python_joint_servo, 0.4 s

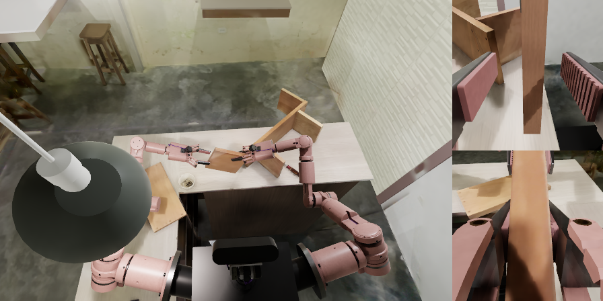R joints -46 92 110 -75 60 99 -64, 489 -18 257, 7 90 -42, 100 -8 0, 19. L joints -140 -89 81 -70 -73 95 62, 503 112 240, -6 -94 -34, -100 7 0, 54. Camera -119 45 1260, 54 -2 -84, -5 -100 -1
right.servo_j([-0.796, 1.614, 1.924, -1.312, 1.040, 1.735, -1.123])
right.gripper.move(0.019)
left.servo_j([-2.435, -1.557, 1.422, -1.223, -1.282, 1.654, 1.084])
left.gripper.move(0.054)

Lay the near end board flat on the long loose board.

right.servo_j([-0.793, 1.614, 1.925, -1.312, 1.040, 1.734, -1.123])
right.gripper.move(0.000)
left.servo_j([-2.424, -1.608, 1.454, -1.237, -1.251, 1.615, 1.075])
left.gripper.move(0.055)
